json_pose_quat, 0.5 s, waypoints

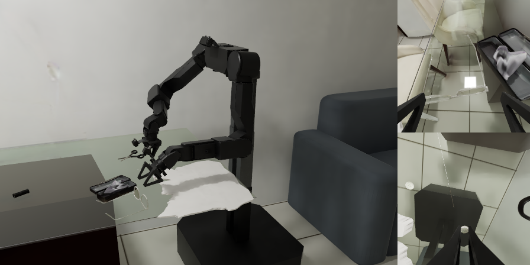R 485 -64 46, 1 -1 -100, 20 -98 1, 9. L 613 273 90, 83 9 -55, 1 -99 -15, 99. Base. Camera 915 1636 805, -35 -87 -34, -93 38 0
{"right": {"position": [0.485, -0.064, 0.046], "rotation": [0.006, 0.995, 0.100, 0.005], "gripper": 0.009}, "left": {"position": [0.613, 0.273, 0.090], "rotation": [0.067, -0.879, 0.030, -0.472], "gripper": 0.099}, "base": [0.000, 0.000, 0.000]}

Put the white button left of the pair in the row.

{"right": {"position": [0.487, -0.006, 0.046], "rotation": [-0.001, 0.998, -0.055, 0.007], "gripper": 0.000}}
